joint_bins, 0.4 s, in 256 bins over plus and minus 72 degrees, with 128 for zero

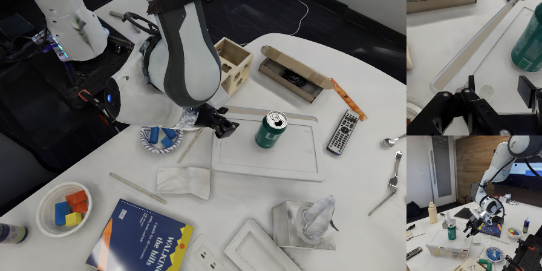R joints 15 32 -15 -130 99 130 19, 532 116 191, 30 68 -66, 94 -34 8, 56. Camera 693 -178 728, -30 34 -89, 74 68 1

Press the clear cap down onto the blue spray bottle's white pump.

141 125 125 130 103 147 153 134
